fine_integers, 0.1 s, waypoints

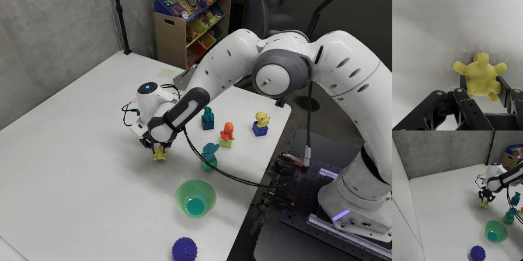R 695 49 57, 0 0 -100, -87 -49 0, 42. Camera 257 523 892, 32 -58 -75, -88 -47 0
69476,4928,5734,27123,-15769,-6,4170

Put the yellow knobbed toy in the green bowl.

69040,5207,9391,27182,-15741,111,136
